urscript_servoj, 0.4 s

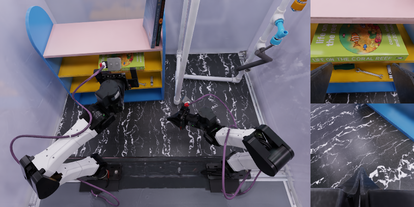R joints 36 76 17 49 -28 8, 230 -32 120, 42 89 -17, 87 -44 -22, 0. L joints -42 59 59 0 -44 -2, 320 171 370, 100 2 0, 2 -100 3, 96. Camera -181 18 963, 51 2 -86, 0 -100 -3
servoj([0.6295, 1.3336, 0.2943, 0.8570, -0.4974, 0.1404]) # right
rq_move(255) # right
servoj([-0.7404, 1.0371, 1.0274, -0.0037, -0.7607, -0.0339]) # left
rq_move(6) # left

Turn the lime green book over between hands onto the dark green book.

servoj([-0.7437, 1.0568, 1.0434, -0.1070, -0.7950, -0.0680]) # left
rq_move(3) # left
